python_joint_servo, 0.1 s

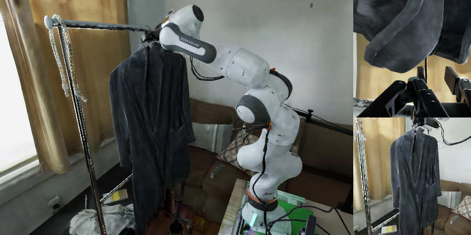R joints -81 -26 57 -88 33 146 -12, 662 -61 1131, 92 -22 -31, 24 97 0, 31. Camera 15 817 1145, 44 -82 -38, -88 -47 0
arm.servo_j([-1.410, -0.458, 0.994, -1.531, 0.584, 2.544, -0.201])
arm.gripper.move(0.031)

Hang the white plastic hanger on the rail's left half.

arm.servo_j([-1.418, -0.460, 0.996, -1.524, 0.580, 2.541, -0.197])
arm.gripper.move(0.032)
